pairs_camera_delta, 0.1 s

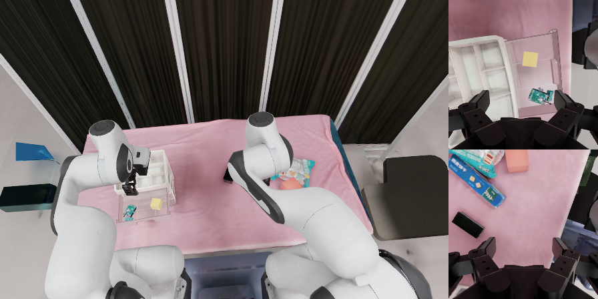R 127 100 1034, 8 57 82, 33 76 -56, 75. L -324 123 1028, 4 56 83, 1 83 -56, 85. Camera 1223, -2 -56 -83

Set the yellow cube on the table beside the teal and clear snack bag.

R: position x=-96 y=+11 z=+5 rotation rx=-4.7 ry=-9.4 rz=-16.0 grip=-2 | L: position x=-46 y=+28 z=-15 rotation rx=+0.0 ry=+0.1 rz=+0.7
